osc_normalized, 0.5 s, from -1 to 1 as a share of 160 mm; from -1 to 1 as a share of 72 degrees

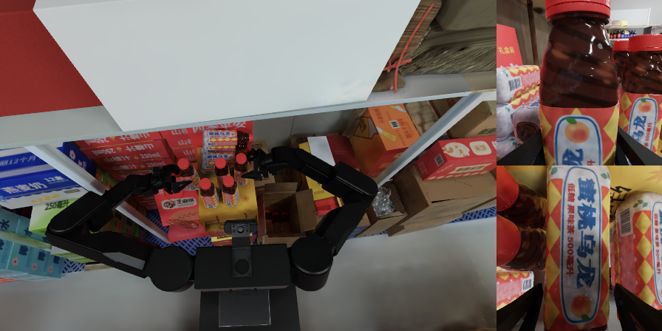R 384 -13 720, 2 87 -50, -100 2 0, 68. L 361 207 725, 15 -98 13, -99 -15 -2, 54. Camera -108 -29 1699, 46 0 -89, -4 -100 -2

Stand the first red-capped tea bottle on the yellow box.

[-0.010, -0.298, 0.177, -0.006, 0.004, -0.010, -0.44, 0.029, -0.196, -0.156, 0.004, -0.004, -0.007, 0.71]
